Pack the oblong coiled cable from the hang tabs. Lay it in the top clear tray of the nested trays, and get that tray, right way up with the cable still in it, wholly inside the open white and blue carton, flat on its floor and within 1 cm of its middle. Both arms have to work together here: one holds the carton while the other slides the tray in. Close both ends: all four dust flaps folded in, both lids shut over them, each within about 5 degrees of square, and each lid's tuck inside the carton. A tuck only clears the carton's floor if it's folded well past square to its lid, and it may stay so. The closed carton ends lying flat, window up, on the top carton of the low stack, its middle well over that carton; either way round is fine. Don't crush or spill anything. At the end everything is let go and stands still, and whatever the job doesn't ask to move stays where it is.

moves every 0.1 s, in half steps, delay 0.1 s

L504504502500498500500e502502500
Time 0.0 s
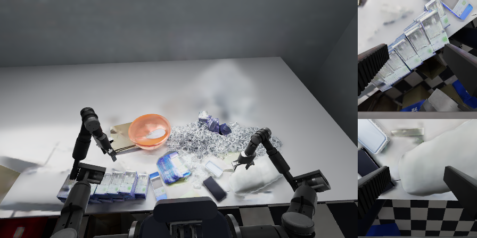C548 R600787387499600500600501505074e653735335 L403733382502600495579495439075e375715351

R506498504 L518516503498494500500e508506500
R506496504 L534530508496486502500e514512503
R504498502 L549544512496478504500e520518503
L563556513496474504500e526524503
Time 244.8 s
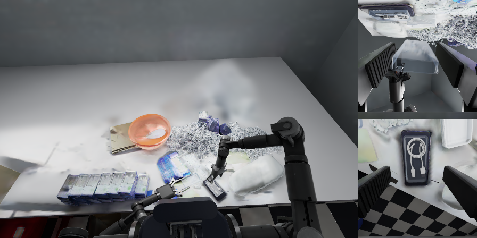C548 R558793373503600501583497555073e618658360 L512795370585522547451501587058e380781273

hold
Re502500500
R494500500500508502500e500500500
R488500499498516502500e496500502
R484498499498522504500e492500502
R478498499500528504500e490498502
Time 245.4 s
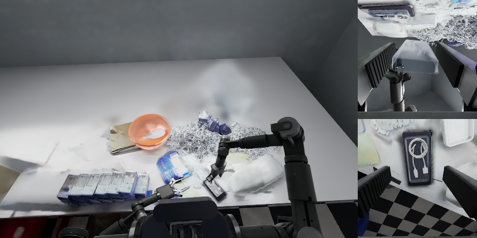C548 R556793372500600499589500546073e618657360 L512795370585522547451501587058e380781273

R474500499500532504500e486498501
R468500498498536506500e484498503
R466498498498542506500e484496501
R464498498498546506500e482496503
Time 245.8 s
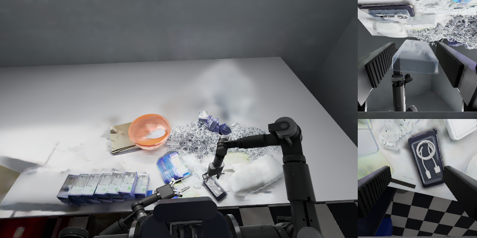C548 R550793372496600499598504518073e615657360 L512795370585522547451501587058e380781273

R460498498496548508500e480496503
R460496500496550508500e480498503
R460496502494550506500e480498503
R456496500494550506500e476498503
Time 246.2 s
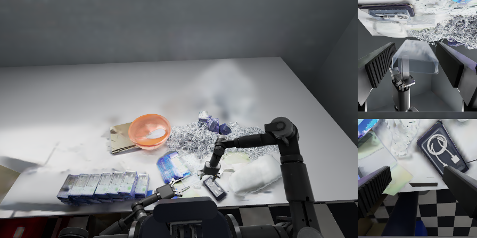C548 R541792372490599497597509478073e611656360 L512795370585522547451501587058e380781273

R458496500494552506500e478496501
R458496500494550508500e480496501
R460496502494548506500e480498501
R462496502492546506500e480498501
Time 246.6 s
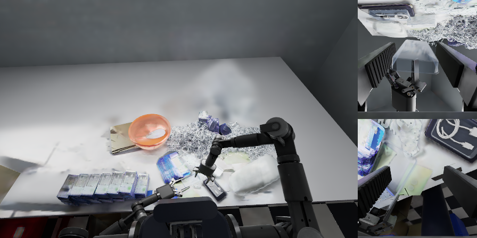C548 R532791372485599497580511442073e607656361 L512795370585522547451501587058e380781273

R464496502492542506500e482498501
R470496501492540504500e484498499
R472496501494534504500e486498499
R476496503496528504500e488498499
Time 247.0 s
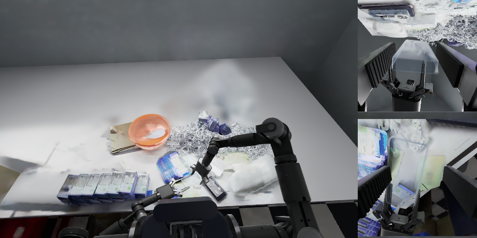C548 R525790372480598497558509419073e604655361 L512795370585522547451501587058e380781273

R480496501496524504500e492498500
R486498501496516502500e494498500
R492500502498508502500e496500500
Re498500500
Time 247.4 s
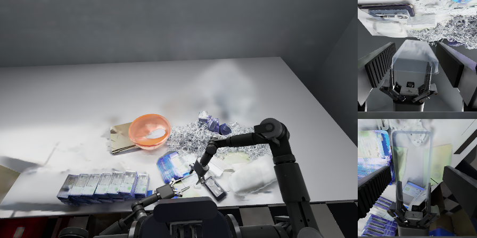C548 R522789373478597498547509412073e602655361 L512795370585522547451501587058e380781273

hold
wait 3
R500504500
R498508500
R496510502
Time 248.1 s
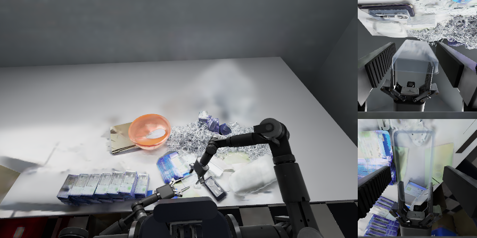C548 R522790373478597498547509412073e602655361 L512795370585522547451501587058e380781273

R498510500
R498508500
R498506502
R498506502
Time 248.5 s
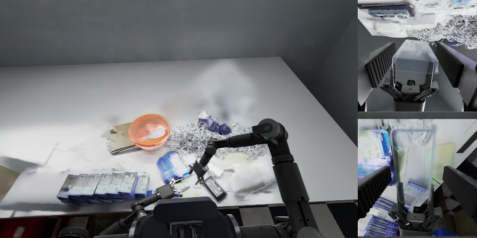C548 R521791374478597497547508412073e601657361 L512795370585522547451501587058e380781273

R498506500
R498506498
R500506498
R500504500
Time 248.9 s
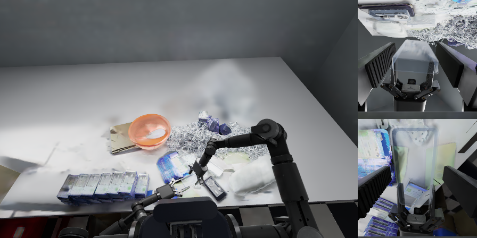C548 R521793374478597497547509412073e601657362 L512795370585522547451501587058e380781273

R498504500
R498506500
R500506500
R500506498
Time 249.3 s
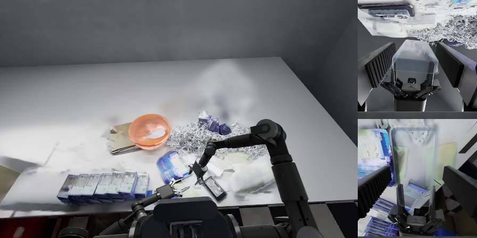C548 R520793374478597497547508412073e600658362 L512795370585522547451501587058e380781273

R498506498
R498504500
R498504500
R498506500
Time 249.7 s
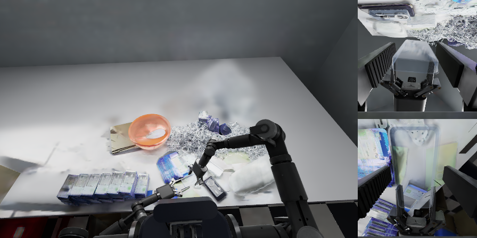C548 R520794374478597497547508412073e600659362 L512795370585522547451501587058e380781273

R500504500
hold
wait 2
R500502500500500500495
R500502500500500498495
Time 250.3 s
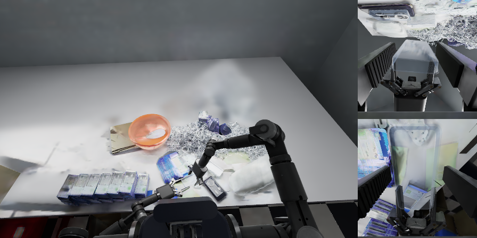C548 R520795374478597497547508412072e599659362 L512795370585522547451501587058e380781273

R498502500500500498495
R498500500500500500495
R500500500500500500495
R500500500500500500495
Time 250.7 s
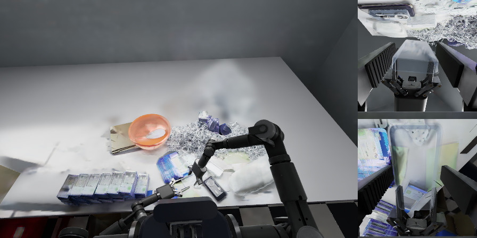C548 R520795374478598498547509412065e599659362 L512795370585522547451501587058e380781273

R500500500500500500495
R500500500500500500495
R500500500500500500495
R500500500500500500495
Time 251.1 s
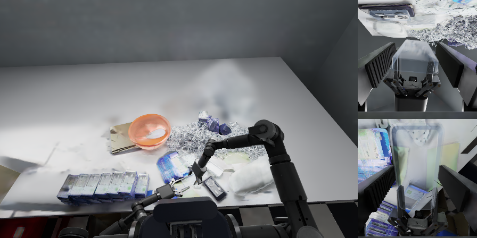C548 R520795374478598498547509412062e599659362 L512795370585522547451501587058e380781273

R500500500500500500507
L500500500500500500518
L500500502500500500518
L500500500500500500516
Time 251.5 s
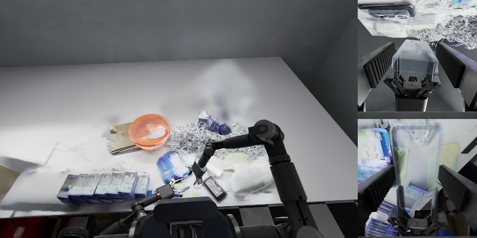C548 R520795374478598498547509412062e599659362 L512794370585522547451501587070e380781273

L500500500500500500505
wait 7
R506498502
R510496504
R510494504
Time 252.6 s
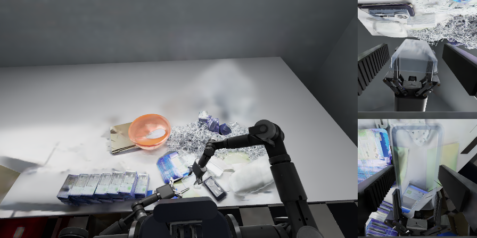C548 R520795374478598498547508412062e599659362 L512794370585521547451501587074e380781273

R508494504
R506496504
R506496504
R508496504
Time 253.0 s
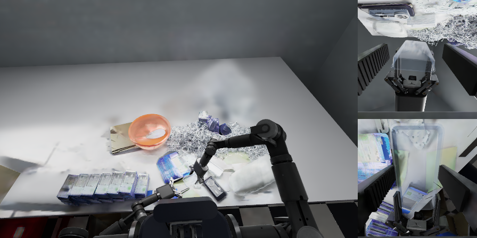C548 R522794375478598498547508412062e601659362 L512794370585521547451501587074e380781273

R506496502
R506498502
R504498502
R504498502
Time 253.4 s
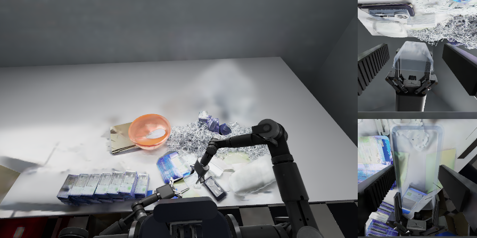C548 R523794376478598498547508412062e602658362 L512794370585521547451501587074e380781273

R504498502
R506498502
R504496502
R504496504
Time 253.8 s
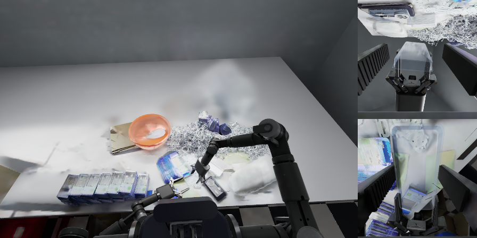C548 R524793376478598498547508412062e603658362 L512794370585521547451501587074e380781273

R504498502
R504498502
R504498502
R504498504
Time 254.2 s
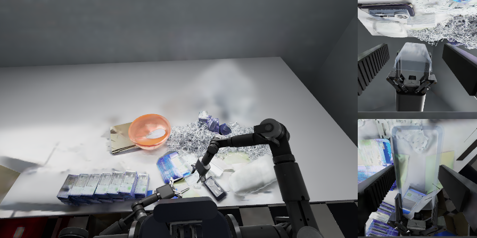C548 R525793376478598498547508412062e604658362 L512794370585521547451501587074e380781273

R504498502
hold
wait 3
Re502502500
R502502502500496500500e504504500
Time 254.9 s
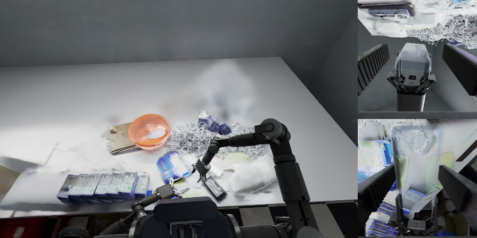C548 R526792377478598498547508412062e605658362 L512794370585521547451501587074e380781273

R504504506502490500500e504504502
R506504510504486500500e504506502
R507506512504482498500e506508502
R509508514506478498500e506512504
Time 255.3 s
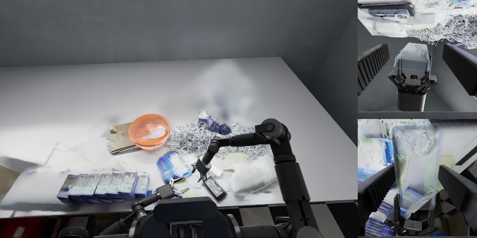C548 R527793378479598498556510418062e605659362 L512794370585521547451501587074e380781273

R509508516506476498500e508512502
R513510519506472498500e508514504
R515510523508468498500e510514504
R519512525508468496500e510516504
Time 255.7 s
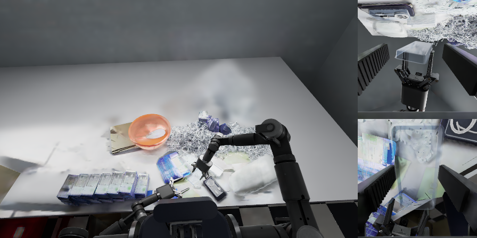C548 R529795382481598499574513434062e607662363 L512794370585521547451501587074e380781273

R519514525508466496500e510518504
R521514525508462498500e510520504
R523516525508460496500e512520505
R527516527508460494500e510522504
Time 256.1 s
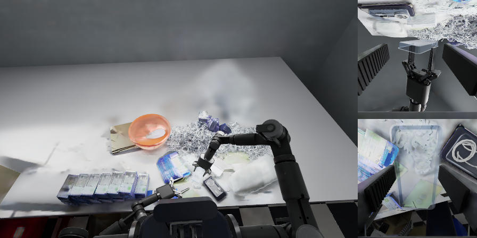C548 R534798388484599500590515459062e609665364 L512794370585521547451501587074e380781273

R527516525508460496500e510522504
R529518525506460496500e512522503
R533520526506458494500e510524504
R531520525506458494500e510524502
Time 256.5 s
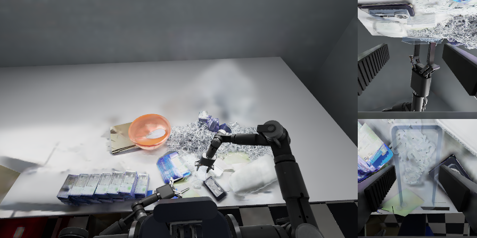C548 R540801394487599501599513492062e611670364 L512794370585521547451501587074e380781273

R533518524504458494500e510524502
R535518522504460494500e510522502
R535518522504462494500e510522502
R535520520504462494500e510522502
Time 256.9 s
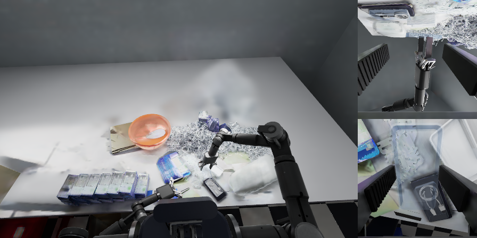C548 R547805399491600501596508525062e613674365 L512794370585521547451501587074e380781273

R535520518502464494500e510522502
R535518516500466494500e508522500
R533516516500466494500e508520500
R533516514500468494500e508518500
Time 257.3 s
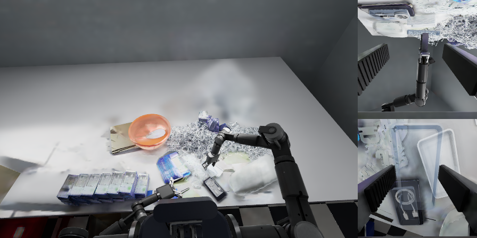C548 R555808402495600500586504552062e615678365 L512794370585521547451501587074e380781273

R529514511500472496500e508516500
R528514509500476496500e508514500
R524512507500480496500e506512500
R520510505500482496500e504510500
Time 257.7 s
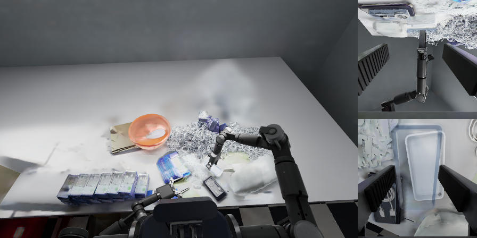C548 R560811404498600500574501568062e616681365 L512794370585521547451501587074e380781273

R516508505500486498500e504508500
R512506503498490498500e504506500
R508504502e502504500
Re502502500
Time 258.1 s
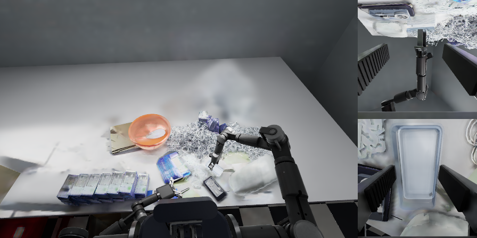C548 R563812405500600499568500573062e617682365 L512794370585521547451501587074e380781273

hold
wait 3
R500504500
R498506502
R496506500
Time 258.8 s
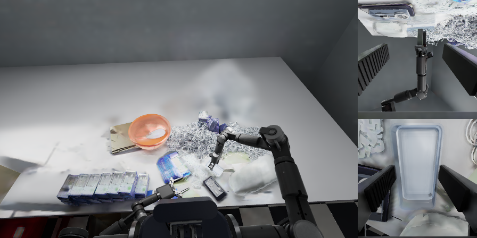C548 R563813406500600499569501573062e617683365 L512794370585521547451501587074e380781273

R496506500
R498506502
R498506502
R498504500
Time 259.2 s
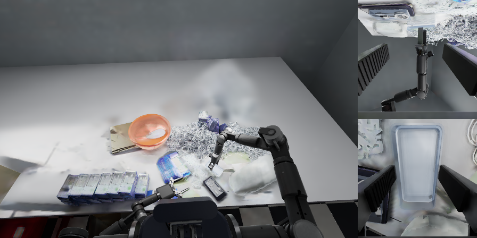C548 R563814406500600499569501573062e616684365 L512794370585521547451501587074e380781273

R498504500
R500504500
R500504500
R500506500
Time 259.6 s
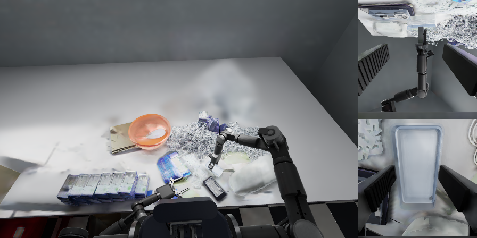C548 R563815406500600499568501573062e616685365 L512794370585521547451501587074e380781273

R500506500
R502504498
R500504498
R500506498
R500506498
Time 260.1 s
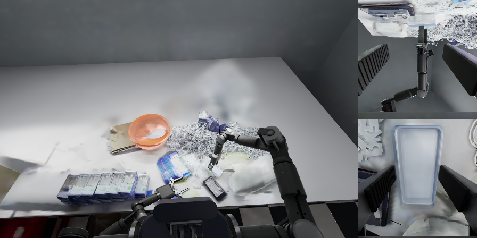C548 R562815406500600499568501573062e616685365 L512794370585521547451501587074e380781273

R500506498
hold
hold
hold
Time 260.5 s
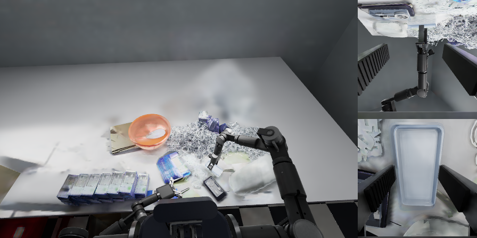C548 R562816406500600499568501573062e616686365 L512794370585521547451501587074e380781273

hold
R500498500
R502496500
hold
R502502502
R502504502
R502504500
R502504500
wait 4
R500498498
R500492498
R500494500
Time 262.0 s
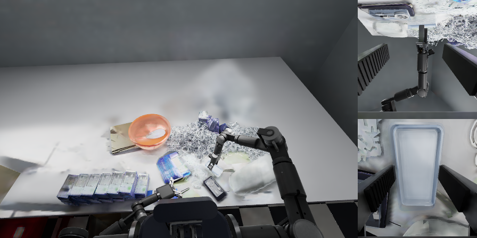C548 R562816406500600499568501573062e616686365 L512794370585521547451501587074e380781273

hold
R502500502
R504500502
hold
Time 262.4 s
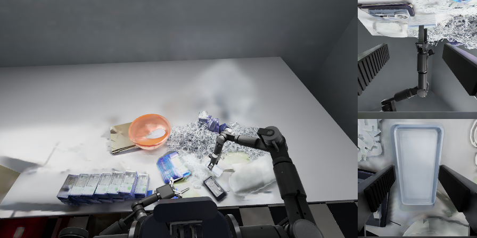C548 R563816406500600499568501573062e616685365 L512794370585521547451501587074e380781273

R502502502504500498500
R502504502506500496500
hold
R498504500502500496500
R500506500504500496500
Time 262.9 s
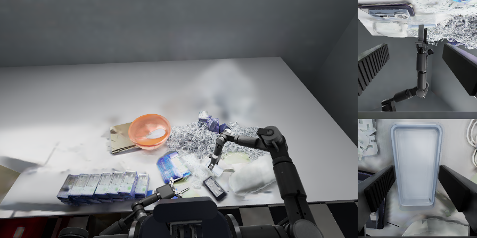C548 R563816407503600502569497572062e615685366 L512794370585521547451501587074e380781273

hold
hold
hold
hold
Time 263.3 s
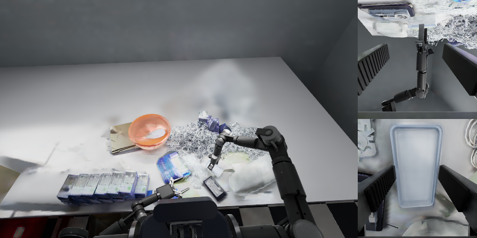C548 R563816407503600503568495573062e614684366 L512794370585521547451501587074e380781273

hold
R500500500500500500514
R500500500500500500513
R498500500500500500511
hold
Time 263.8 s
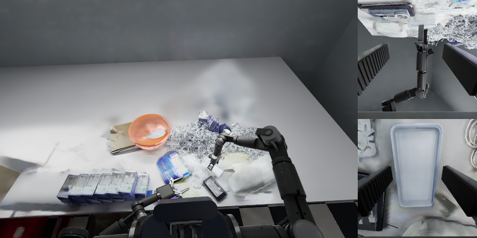C548 R563816407503600503568495573072e614684366 L512794370585521547451501587074e380781273

hold
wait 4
R500490500
R500482500
R502476502
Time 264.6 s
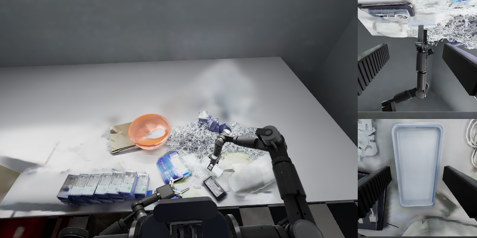C548 R563815407504600503568495573073e614683366 L512794370585521547451501587074e380781273

R502472502
R500474502
R500486502
R502496502
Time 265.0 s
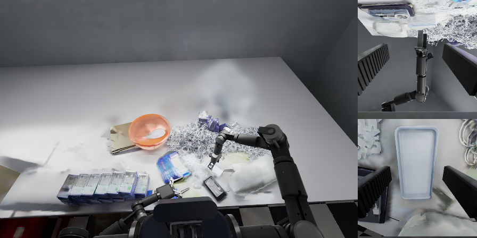C548 R563811407504600503568495573073e615680365 L512794370585521547451501587074e380781273

hold
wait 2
R498500494e500498500
R495506474500506500500e500494500
R492510450500510500500e502488498
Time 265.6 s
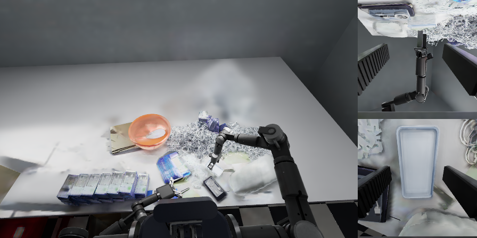C548 R562811404503600503570495571073e615679365 L512794370585521547451501587074e380781273

R489514427500512500500e504482498
R490514409500516502500e506480496
R493514396498516504500e508476496
R499512390496514504500e506478496
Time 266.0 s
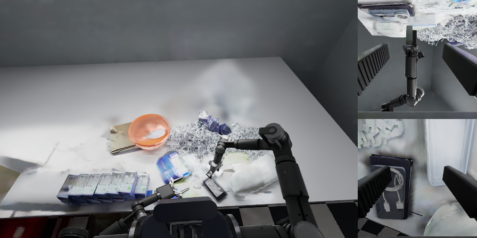C548 R560815386502600503579497562073e616676365 L512794370585521547451501587074e380781273

R503506400496514502500e506480496
R504502420494510502500e504486496
R502502448496504502500e502490498
R503500482e500496498
